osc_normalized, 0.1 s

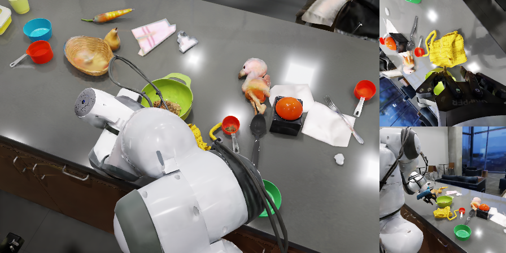R 439 302 125, 41 -28 -87, -57 67 -48, 47. Camera -113 -4 1091, 53 19 -83, 33 -94 0

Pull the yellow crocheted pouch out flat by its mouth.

[0.000, 0.001, -0.011, -0.013, 0.002, 0.006, -0.05]
